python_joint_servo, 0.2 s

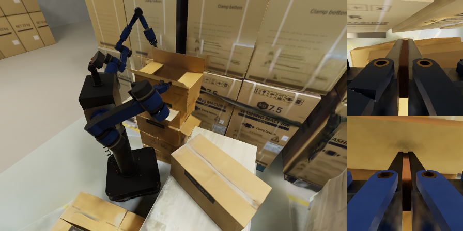R joints 29 57 -121 27 59 95, 420 65 548, 73 67 -17, 69 -72 12, 0. L joints -51 -11 -76 88 -116 135, 416 645 620, 39 -5 -92, 65 -70 31, 0. Camera 195 -957 1150, 18 73 -66, 97 -24 0
right.servo_j([0.503, 0.993, -2.108, 0.477, 1.028, 1.666])
right.gripper.move(0.000)
left.servo_j([-0.895, -0.186, -1.333, 1.528, -2.028, 2.354])
left.gripper.move(0.000)

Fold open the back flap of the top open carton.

right.servo_j([0.520, 0.997, -2.083, 0.493, 1.010, 1.660])
left.servo_j([-0.862, -0.154, -1.308, 1.506, -2.025, 2.352])
